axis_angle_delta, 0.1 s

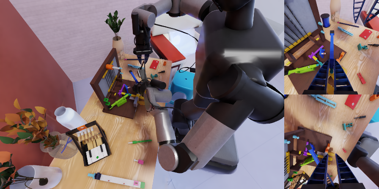R 363 -178 234, -1 3 -100, -95 -32 0, 21. L 364 -32 177, 51 -64 -57, -79 -61 -2, 12. Camera 220 458 796, 13 -55 -83, -97 -22 -1

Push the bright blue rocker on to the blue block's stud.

right position: 0.0 0.0 0.0; gripper: 2.1
left position: 0.3 -0.2 -0.3; rotation: -0.09 -0.94 -0.32 0.1; gripper: 0.0
